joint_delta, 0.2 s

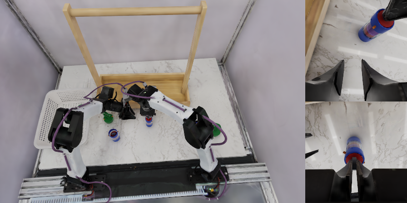R joints 44 117 101 -64 17 53, 309 -28 104, 32 -8 -95, -16 -99 2, 7. L joints -18 114 67 -15 58 37, 340 59 56, -2 -89 -46, -93 -15 33, 30. Camera -105 -36 965, 50 -2 -87, -6 -100 -1

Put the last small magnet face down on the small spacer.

R500499498503505503493 L500500500500500500501
